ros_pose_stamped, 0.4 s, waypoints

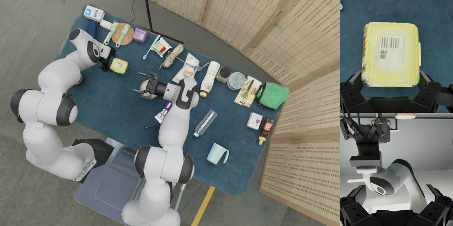R 512 142 215, -22 97 9, -98 -22 0, 85. L 561 358 60, 6 -37 -93, -99 -16 1, 74. Camera 341 -152 1405, 9 5 -99, 49 -87 0
right_pose: {position: {x: 0.5121, y: 0.1424, z: 0.2153}, orientation: {x: -0.526, y: 0.424, z: 0.576, w: 0.460}}
right_gripper: {position: 0.0850}
left_pose: {position: {x: 0.5609, y: 0.3578, z: 0.0600}, orientation: {x: 0.749, y: -0.635, z: 0.142, w: 0.124}}
left_gripper: {position: 0.0743}

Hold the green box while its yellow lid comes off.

left_pose: {position: {x: 0.5597, y: 0.3574, z: 0.0586}, orientation: {x: 0.749, y: -0.635, z: 0.143, w: 0.125}}
left_gripper: {position: 0.0850}
